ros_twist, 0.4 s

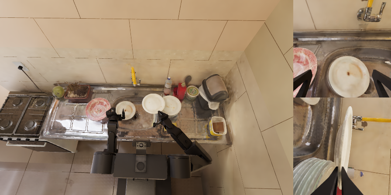R 438 -121 148, 86 47 -20, 17 9 98, 6. L 441 226 173, 93 -1 -37, -1 -100 -1, 99. Camera -90 -38 1305, 50 2 -87, 2 -100 -1

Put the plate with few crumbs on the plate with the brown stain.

right_twist: {linear: {x: 0.051, y: 0.261, z: -0.091}, angular: {x: -0.06, y: 0.03, z: 0.61}}
right_gripper: {position: 0.000}
left_twist: {linear: {x: 0.000, y: 0.000, z: 0.000}, angular: {x: 0.00, y: 0.00, z: 0.00}}
left_gripper: {position: 0.099}
